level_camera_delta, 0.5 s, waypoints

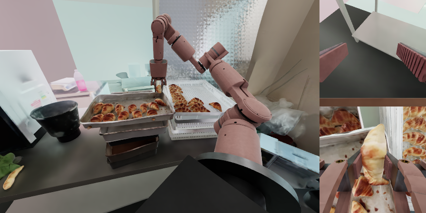R -7 240 651, 0 93 38, 100 0 1, 31. L -731 740 33, -53 68 50, 69 2 72, 81. Base. Head -44 29. Camera 567, 0 49 87, 100 0 0

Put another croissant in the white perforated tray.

R677504576506566502499 L500500500500500500500 B500500500 E501500
